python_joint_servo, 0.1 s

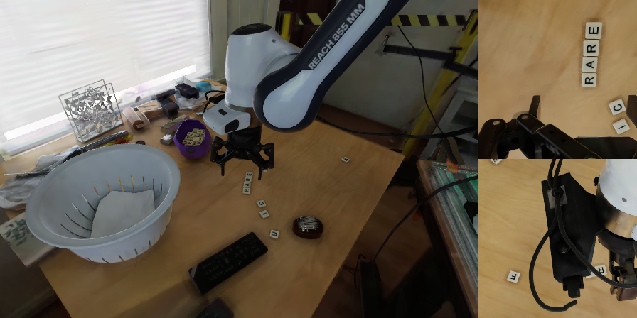R joints 3 29 -4 -120 3 151 -100, 590 -8 59, 2 0 -100, -99 -13 -2, 88. Camera 478 464 516, 19 -75 -64, -97 -26 2
arm.servo_j([0.048, 0.511, -0.064, -2.087, 0.046, 2.628, -1.743])
arm.gripper.move(0.088)

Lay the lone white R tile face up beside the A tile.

arm.servo_j([0.052, 0.432, -0.071, -2.126, 0.038, 2.561, -1.739])
